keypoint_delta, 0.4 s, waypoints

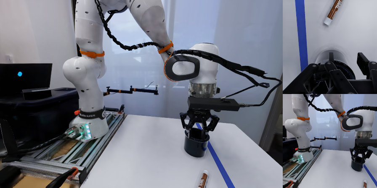R 222 291 395, 0 100 -8, -98 2 20, 46. Camera 414, 0 28 96, 100 0 0

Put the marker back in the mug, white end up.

R518573421443496447479493501
